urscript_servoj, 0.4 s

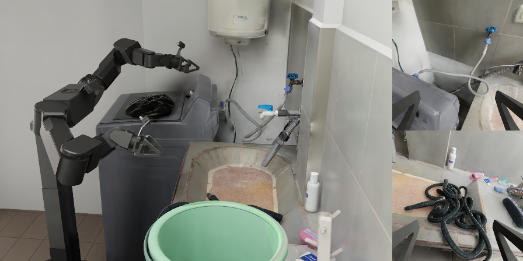R joints -79 55 99 -139 -30 -77 61, 539 -227 225, 94 -1 -34, 9 -96 27, 99. L joints 150 -63 -134 119 119 77 -12, 563 453 410, 82 50 -26, 52 -85 0, 99. Torso joints 32. Base. Camera 874 -1631 834, -13 93 -34, 99 14 0
servoj([-1.3787, 0.9599, 1.7264, -2.4244, -0.5213, -1.3445, 1.0717]) # right
rq_move(2) # right
servoj([2.6187, -1.1051, -2.3426, 2.0804, 2.0854, 1.3491, -0.2046]) # left
rq_move(2) # left
set_torso([0.032])
set_base([0.000, 0.000, 0.0000])

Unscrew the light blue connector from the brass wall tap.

rq_move(3) # right
set_base([0.021, -0.003, 0.0012])
